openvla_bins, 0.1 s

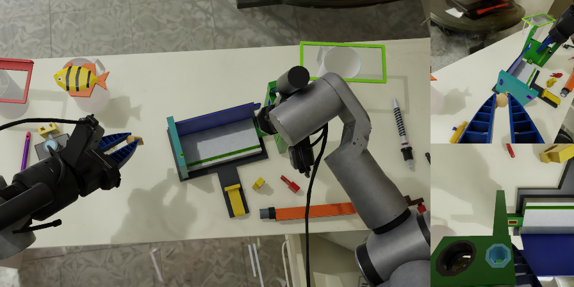R 133 -54 1094, -6 4 100, -96 27 -7, 14. L -163 -3 984, 63 -41 65, 74 58 -35, 18. Camera 1125, 0 -28 -96

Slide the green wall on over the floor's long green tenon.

128 128 128 128 128 128 0 128 128 128 128 128 128 6
